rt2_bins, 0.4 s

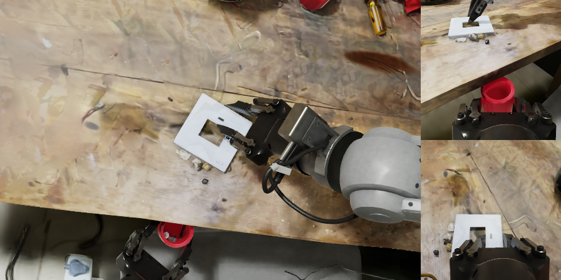R 408 76 13, 33 47 -82, 86 -51 5, 30. L 238 145 -63, 59 -49 -64, -64 -77 0, 54. Camera 289 203 847, 10 -12 -99, -2 -99 12

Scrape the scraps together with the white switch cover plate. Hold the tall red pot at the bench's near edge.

0 109 136 128 127 128 119 255 128 128 128 128 128 128 216
